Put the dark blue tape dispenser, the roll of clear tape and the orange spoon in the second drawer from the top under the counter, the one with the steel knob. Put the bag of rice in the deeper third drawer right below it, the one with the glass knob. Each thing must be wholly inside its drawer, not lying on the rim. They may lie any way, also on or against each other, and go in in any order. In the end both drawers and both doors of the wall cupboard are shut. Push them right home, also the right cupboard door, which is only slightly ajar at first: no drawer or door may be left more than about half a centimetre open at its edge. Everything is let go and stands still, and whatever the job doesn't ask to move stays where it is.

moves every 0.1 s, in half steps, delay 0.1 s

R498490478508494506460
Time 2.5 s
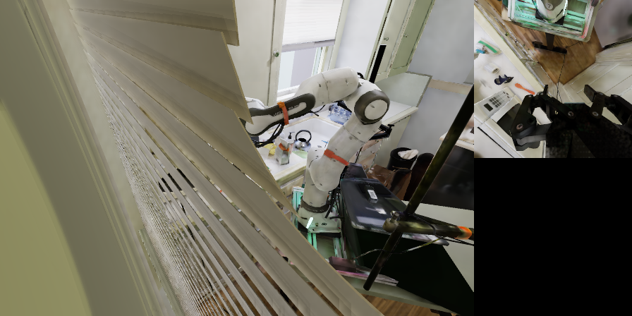C534 R503656444514599496499496400088e612569445

R493482454514488514460
R487466420526480524460
R484454400535474531460
R468450399537474531460
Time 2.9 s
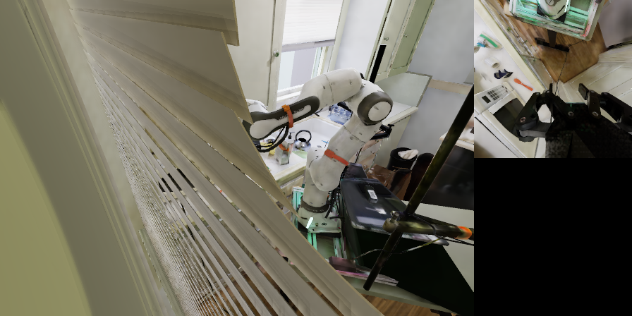C534 R501654436509600503506503400062e614570444

R452452407537474531466
R409460426534476523475
R371468438532478517484
R345478449530482511493
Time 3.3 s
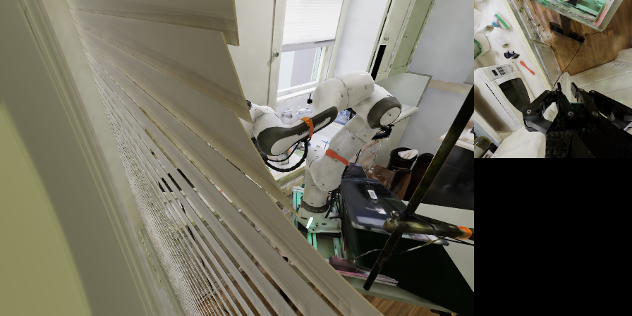C534 R495648422492597522519523405027e615570441

R329486455528484505500
R336494483528488507500
R346496505528492509500
R367496530532494513500
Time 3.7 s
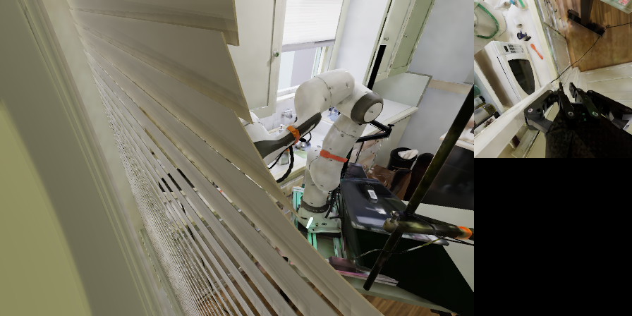C534 R475645417484591537527540413023e597568439

R383494544534496517500
R417492552530498517500
R447492551528498513500
R481492554524500510500
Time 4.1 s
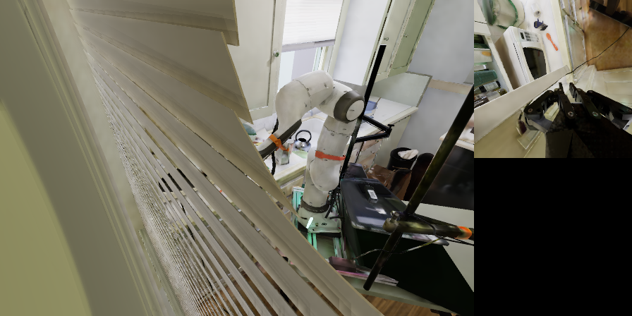C534 R461646424477583550527555421023e584568440

R505490558522500508500
R523492562520502504500
R537492569522502504500
R546490589524502502500
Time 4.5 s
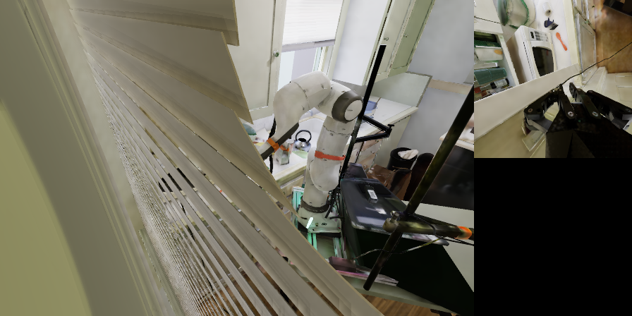C534 R459646431474577559527564428023e583568440

R552490605526502502500
R558488635530502501500
R561488659532502501500
R557488675532500499500
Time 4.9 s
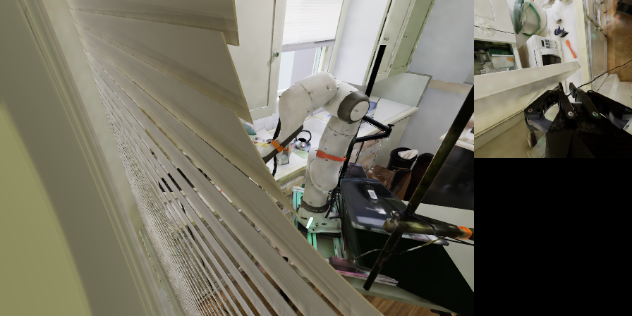C534 R463646442476570567526571435023e588568439

R551488681532498499500
R539488681532496499500
R531488679530494499500
R517490676528494499500
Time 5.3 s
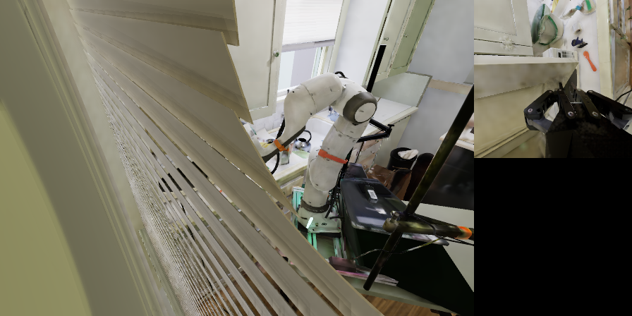C534 R470645470477557579524582448023e596568439

R509490672526494500500
R495492664526494500500
R485492656524494502500
R471496647522494504500
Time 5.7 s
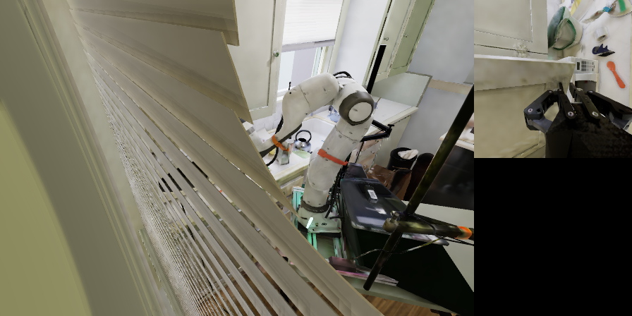C534 R471644493476547585526588459023e597567440

R459502641520494504500
R452506627518496504500
R446506617516496504500
R448504595512496506500
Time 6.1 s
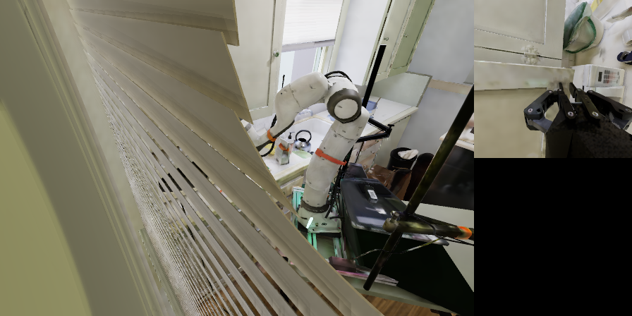C534 R468643515474535590526592472023e591567443

R453504579508496506500
R461504557504496506500
R467502541
R469500529
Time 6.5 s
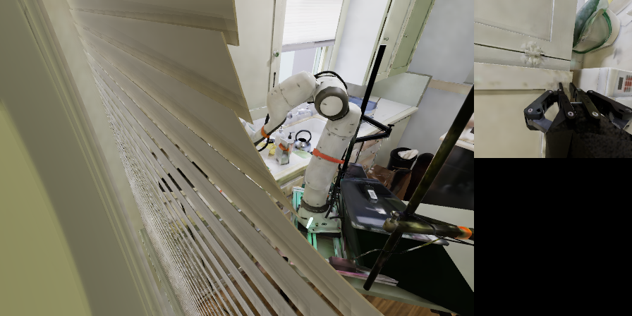C534 R463644528473529592526594478023e583568448

R470498525
R470498525
R472498527
R473500529
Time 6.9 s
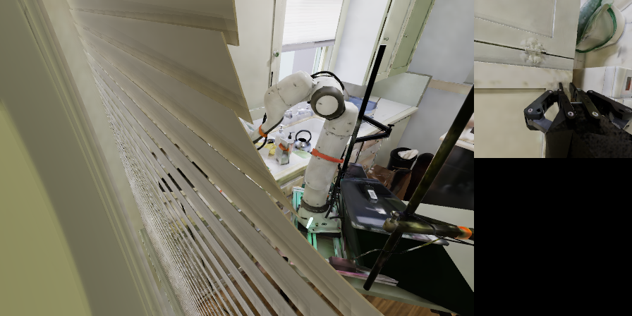C534 R460643530473528592525594479023e581568450

R473500529
R476500522
R480500518
R484500512
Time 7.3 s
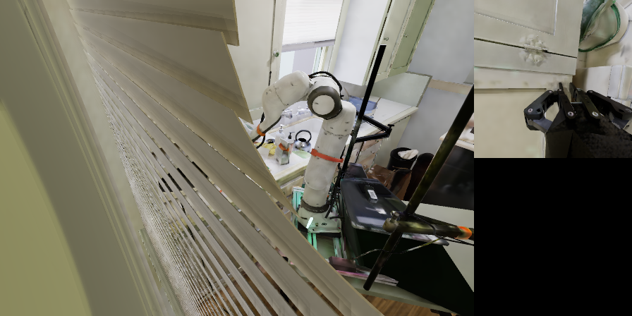C534 R459643533473528592525594479023e579568451

R484500510
R486500510
R486500510
R486500510
R486500512
R486500512
R486500512
R486500512
R486500512
R486500512
R516498504500500500500
R546498497500504500500
R582498502502508498500
R616498508502512498500
R647496529504516496500
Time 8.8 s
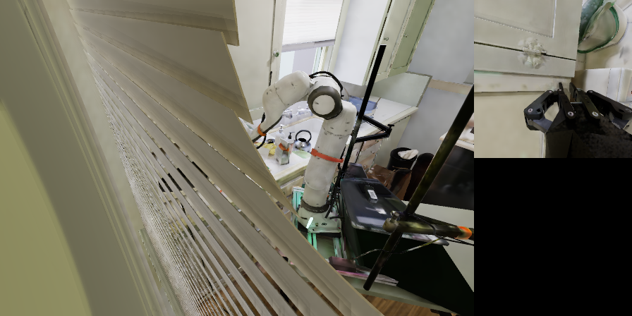C534 R462644534474528592525594478023e581568451

R667494547504518496500
R681496563504522496500
R685496569504522496500
R683498571504520496500
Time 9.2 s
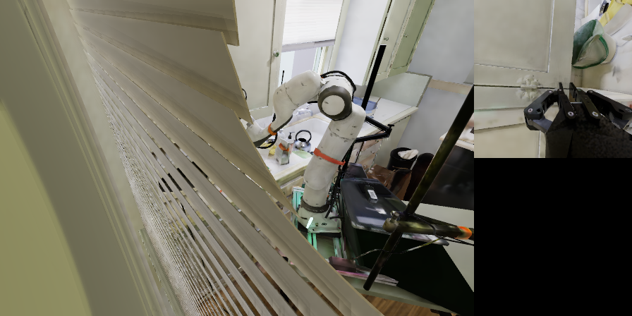C534 R482644543484527595525594477023e589567447

R681500571504520496500
R679500569504518494500
R677500569504520496500
R665500563504518496500
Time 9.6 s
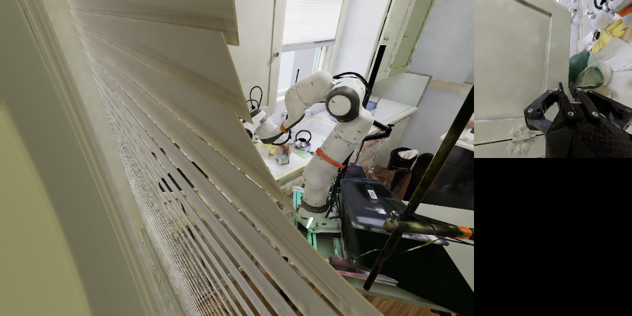C534 R507645557496526597526594476023e598567444

R655500557504516496500
R623500546504512498500
R599500536502510498500
R569500535502508500500
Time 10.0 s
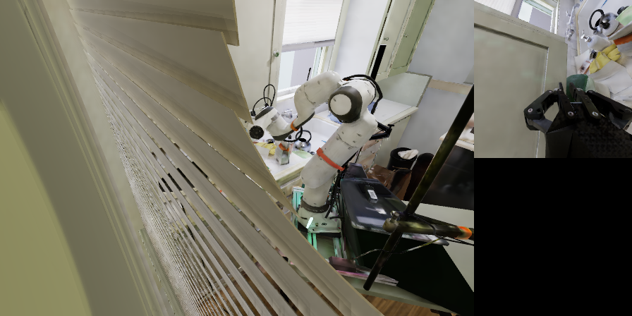C534 R527645568505524597526593476023e602568442

R551500537
R531500545
R517502556
R503502550
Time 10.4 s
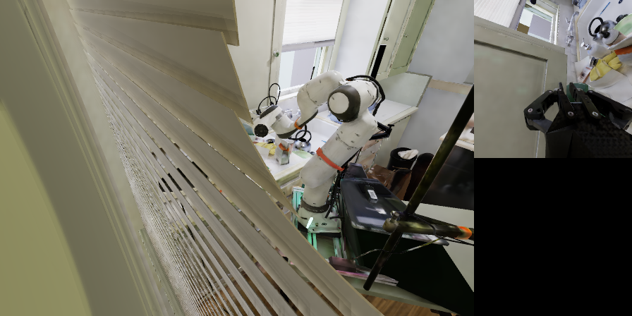C534 R536644575508523597527593476023e602568442

R495504544
R489504534
R489504528
R488502524
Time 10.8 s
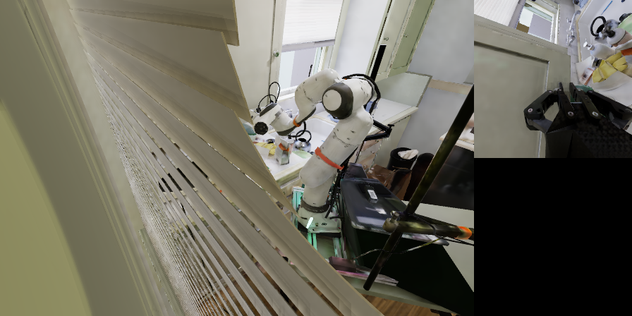C534 R536645581509523597527593476023e599567446

R488500522
R488500522
R488500522
R486500524
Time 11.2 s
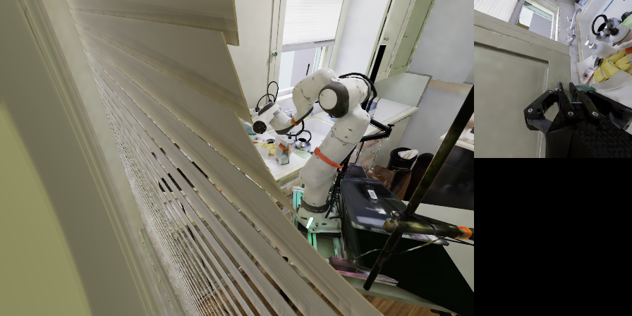C534 R535645584509523597527593476023e597567448

R486500524
R490502518
R490500518
R490500518
R490500518
R490500518
R490500518
R490500518
R490500518
R490500518
R490500518
R490500518
R490500518
R490500518
R494524494498500500500
R499548472496500498500
R507586434492500494500
